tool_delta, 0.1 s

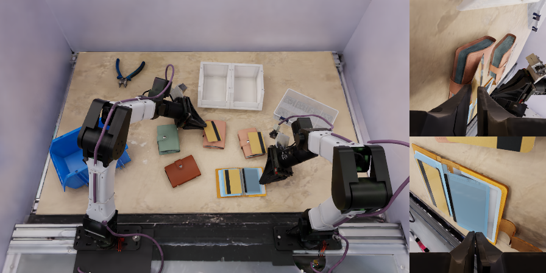R 193 924 343, -66 75 -5, 75 66 3, 0. L -9 915 547, 82 56 13, 54 -83 15, 7. Camera 959, 0 88 48, 100 0 0

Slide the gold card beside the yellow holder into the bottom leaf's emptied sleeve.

R500500500500500500500 L495505498496495500493
